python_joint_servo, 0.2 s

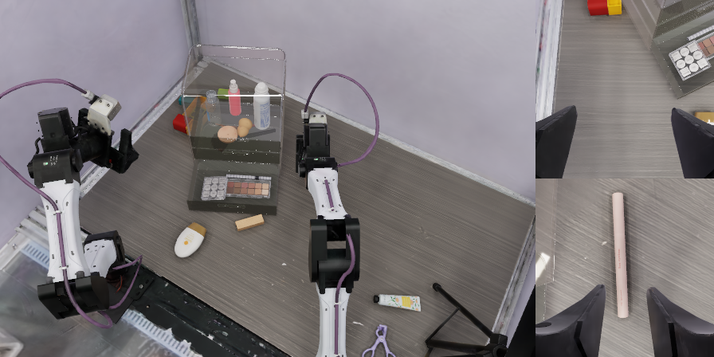R joints 33 133 110 -20 3 0, 511 17 77, 64 35 -68, 51 -86 3, 36. L joints 43 42 63 -59 36 25, 195 366 274, 86 0 -51, 0 -100 0, 80. Camera -231 -288 1215, 47 28 -84, 51 -86 0
right.servo_j([0.568, 2.315, 1.916, -0.351, 0.058, 0.008])
right.gripper.move(0.036)
left.servo_j([0.742, 0.730, 1.099, -1.038, 0.623, 0.436])
left.gripper.move(0.080)

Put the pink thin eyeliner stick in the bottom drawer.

right.servo_j([0.564, 2.320, 1.881, -0.294, 0.012, -0.004])
